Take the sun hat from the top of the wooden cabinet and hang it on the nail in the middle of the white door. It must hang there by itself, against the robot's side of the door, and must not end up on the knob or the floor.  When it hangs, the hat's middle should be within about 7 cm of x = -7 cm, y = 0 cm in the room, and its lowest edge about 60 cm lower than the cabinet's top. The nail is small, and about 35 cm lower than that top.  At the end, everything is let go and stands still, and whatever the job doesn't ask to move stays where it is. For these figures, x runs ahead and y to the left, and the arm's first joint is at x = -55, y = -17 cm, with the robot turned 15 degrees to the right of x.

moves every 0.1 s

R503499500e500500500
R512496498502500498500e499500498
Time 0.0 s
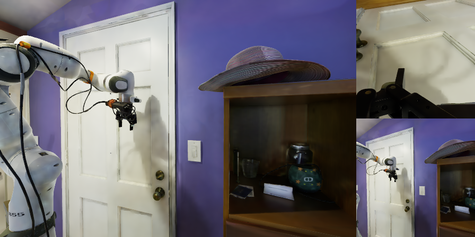C501 R418523484489597520411482542087e366462366

R526491495505499496500e497501496
R544484490509499493500e494502494
R561477483511498490500e491503491
R573470473513498487500e487504487
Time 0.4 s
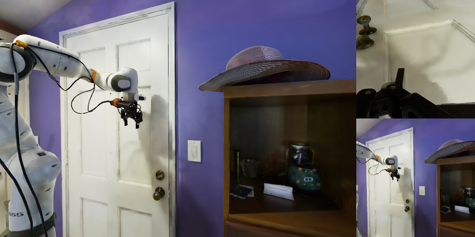C501 R428520483493596526411483541087e366462365

R582464463514497483500e484505485
R590459452515497479500e481506484
R594454440514498475500e477507483
R595452426512498472500e474508484
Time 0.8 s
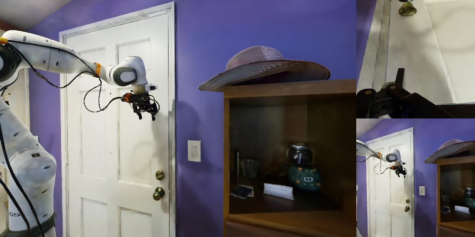C501 R459507469513590542408495538087e361464362

R592450412509499469500e471509485
R587448399505500466500e468511486
R578447387502502464500e466512488
R549464418500501474500e473509491
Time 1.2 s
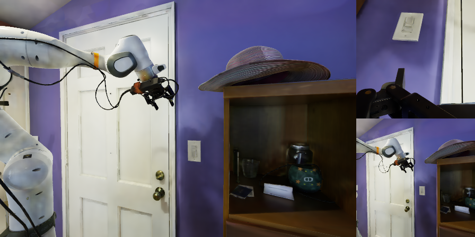C501 R485492443538579548410518540087e355466359

R540464412497502474500e472510493
R538460402494504471500e471511496
R538453379491506468500e468512498
R523467407492505476500e474510498
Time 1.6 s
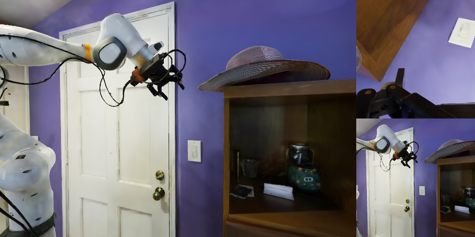C501 R501477409563565543423546544087e347468358

R513467403489506477500e473511499
R507465400487507476500e472511502
R502462387484509474500e471512505
R494463382483510476500e470513506
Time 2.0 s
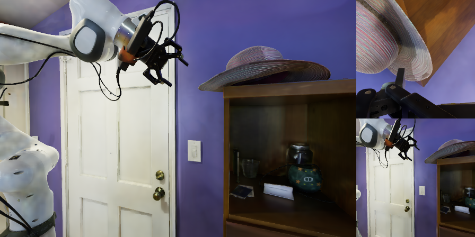C501 R504466377580551530441568543087e340471359

R485467391482510479500e471513506
R480472406483509482500e474512507
R480478424485508485500e478511507
R482485443487507489500e483508506
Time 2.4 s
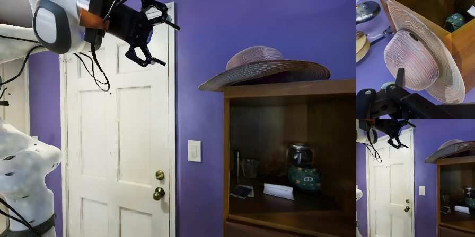C501 R500456348591539515459583538087e334474360

R487491463490505493500e488506504
R492497480493503496500e492504502
R496500491495501497500
R497501495496501498500
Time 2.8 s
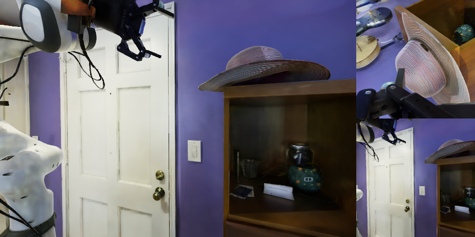C501 R498455342593536510463586535087e332475361

R497501496497500499500
R497501496
R497501496
R497501497
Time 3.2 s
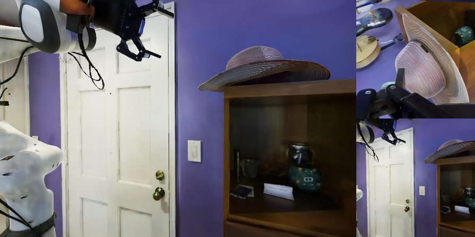C501 R498455341593536510463587534087e332475361

R498500498
hold
hold
hold
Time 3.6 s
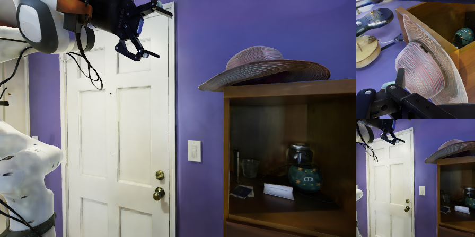C501 R497455341593535509464587533087e331475361

hold
hold
R511504500493498499463
R522509499487495498463
R532513500482493498466
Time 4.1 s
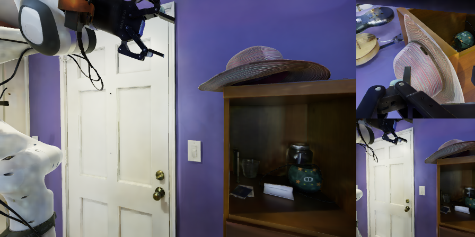C501 R499456340593535509464590524069e332475360

R539515500479492498477
R542514499478492498486
R542512499478492498500
R542510497478492498500
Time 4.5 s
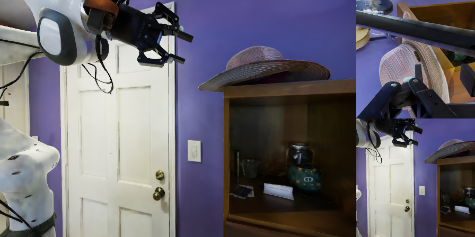C501 R509463341593535510465594501050e340473354

R542507496477492497500
R542506496477492497500
R542506496477492497500
R543506496478492498500
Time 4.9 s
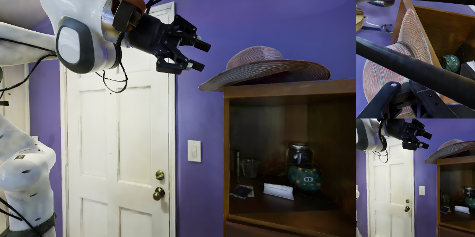C501 R520467341593534510469592475050e349471349

R544506496478493498500
R546506497481494498500
R545505498485496498500
R539502498489497499500
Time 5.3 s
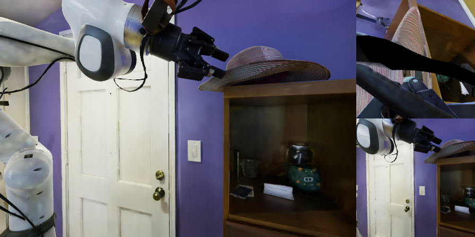C501 R531472341593534511473586457050e359469346

R534500498493499499500
R529497498495500499500
R525496498
R522495499
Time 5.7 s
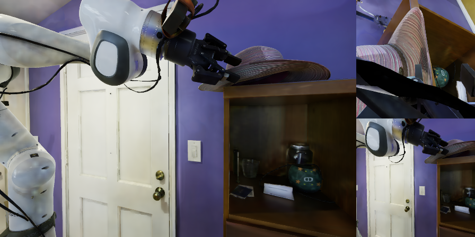C501 R538475341593535511474584452050e367468346

R519494499
R517494499
R516494499
R515494499
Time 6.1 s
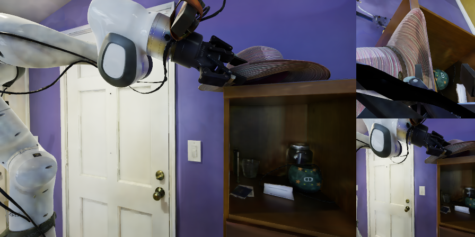C501 R542476341593535510474583451050e370468346

R515494499
R513493499
R510491499
R508491499
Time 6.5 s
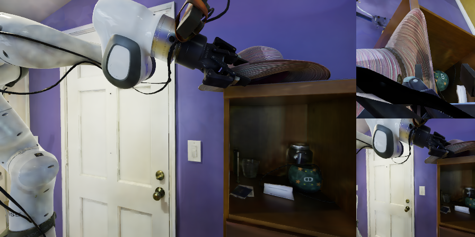C501 R544476341593535510474583451050e372468346

R506490499
R506491499
R506491499
R505493499
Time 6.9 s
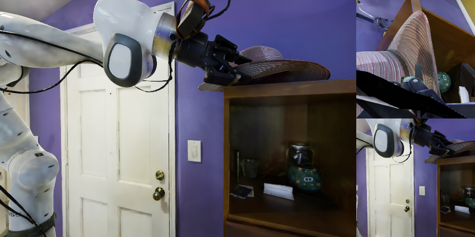C501 R544475341594534510475584452050e373468347

R504496499
R502498500
hold
hold
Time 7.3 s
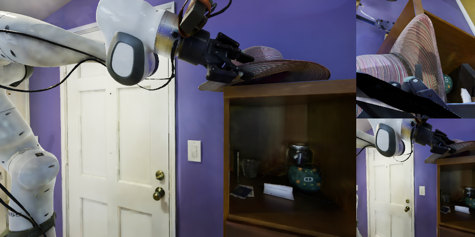C501 R545473341594534509475584452050e374467348

R499502500
R499502500
R499502500
R499501501
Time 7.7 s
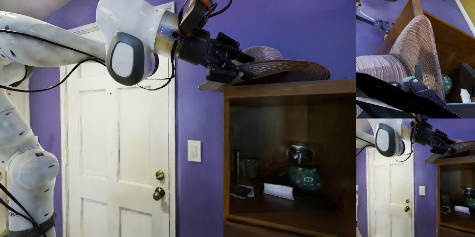C501 R545474341594534509474584452050e374467348

R499501501
hold
hold
hold
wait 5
